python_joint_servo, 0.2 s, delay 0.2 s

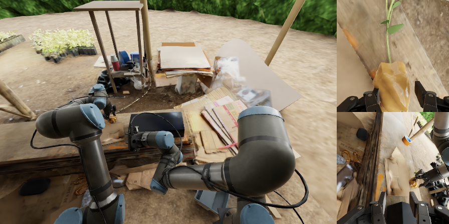R joints -20 -108 -119 13 83 -46, 389 209 232, 39 75 -53, 76 5 64, 45. L joints -73 -132 -76 -63 89 -49, 734 457 37, 0 0 -100, 91 -41 0, 60. Camera -57 -26 904, 70 0 -71, -1 -100 -1
right.servo_j([-0.355, -1.887, -2.073, 0.231, 1.456, -0.795])
right.gripper.move(0.045)
left.servo_j([-1.267, -2.310, -1.323, -1.107, 1.562, -0.850])
left.gripper.move(0.060)

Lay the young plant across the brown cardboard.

left.servo_j([-1.246, -2.234, -1.316, -1.191, 1.557, -1.018])
left.gripper.move(0.021)
